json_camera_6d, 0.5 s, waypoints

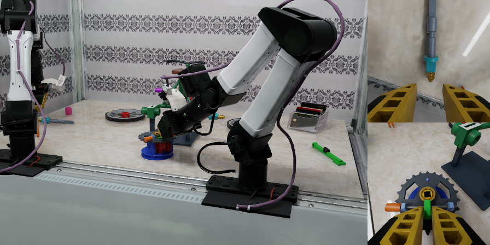R -50 26 1124, -58 38 72, 72 -17 67, 8. L -504 -54 1450, 6 96 28, 10 27 -96, 30. Camera 398, 1 -96 -27
{"right": {"position": [-0.050, 0.026, 1.124], "rotation": [-0.378, -0.910, 0.172, 0.722, -0.173, 0.670], "gripper": 0.008}, "left": {"position": [-0.504, -0.054, 1.450], "rotation": [0.993, -0.089, 0.082, 0.103, 0.272, -0.957], "gripper": 0.030}}

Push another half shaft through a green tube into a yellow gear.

{"right": {"position": [-0.050, 0.030, 1.123], "rotation": [-0.378, -0.909, 0.173, 0.722, -0.173, 0.670], "gripper": 0.000}, "left": {"position": [-0.494, -0.046, 1.452], "rotation": [0.993, -0.091, 0.074, 0.096, 0.276, -0.956], "gripper": 0.031}}
